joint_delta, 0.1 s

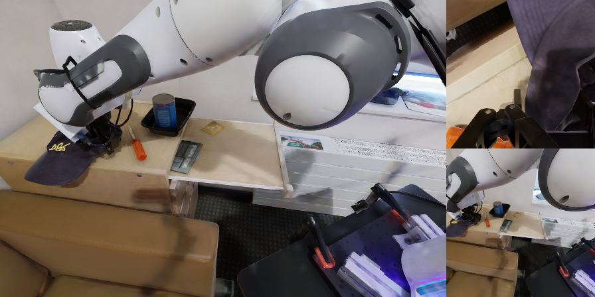R joints 43 76 -9 -46 8 134 94, 660 518 30, 17 11 -98, 85 49 20, 61. Camera 62 429 478, 66 -36 -66, -43 -90 6

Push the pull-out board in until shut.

R509427498406500518495499
